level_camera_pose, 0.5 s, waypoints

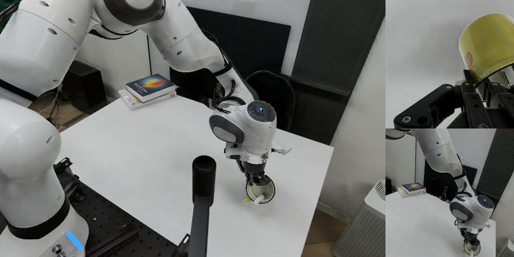R 201 682 597, 10 97 20, 61 10 -79, 10. Camera 809, 0 60 80, 100 0 0
R550670399510597520561510421010

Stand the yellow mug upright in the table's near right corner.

R545670370512591461573465441000
